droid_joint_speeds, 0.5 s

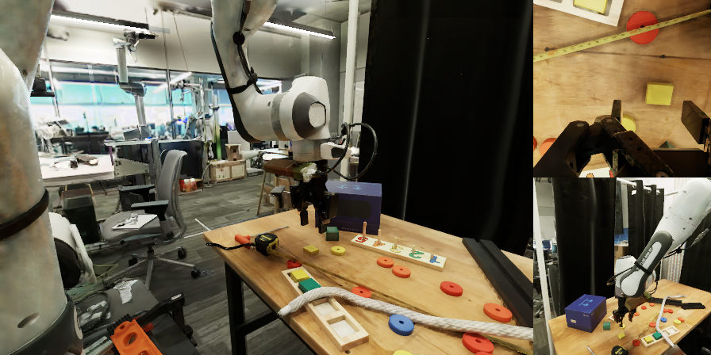R joints 2 19 5 -129 -7 150 19, 541 69 83, 1 -2 -100, 10 99 -2, 56. Camera 54 -315 338, 65 73 -21, 75 -67 -2

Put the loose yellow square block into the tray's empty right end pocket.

[0.01, 0.09, 0.00, 0.05, 0.01, 0.03, 0.05, 0.32]
